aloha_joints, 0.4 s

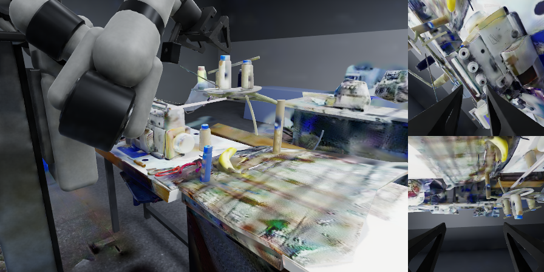R joints 38 70 117 -141 21 -68 -85, 275 -252 416, 78 2 -62, 0 100 4, 89. L joints -84 101 -121 -140 -52 22 -5, 303 217 229, 79 -19 -58, -39 57 -72, 35. Camera -171 -732 388, 63 73 -28, 76 -65 0
[-1.471, 1.768, -2.108, -2.440, -0.915, 0.376, -0.082, 0.39, 0.659, 1.226, 2.039, -2.469, 0.364, -1.190, -1.477, 0.99]

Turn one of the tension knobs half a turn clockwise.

[-1.371, 1.616, -2.118, -2.445, -0.875, 0.571, 0.004, 0.39, 0.659, 1.226, 2.039, -2.469, 0.364, -1.190, -1.477, 0.99]
